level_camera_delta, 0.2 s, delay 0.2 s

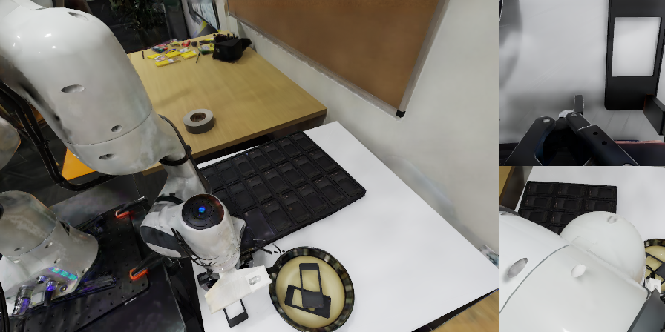R -117 680 233, 0 100 0, -91 0 -42, 63. Camera 696, -7 71 70, 100 10 0

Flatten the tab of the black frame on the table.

R499503501500500500501
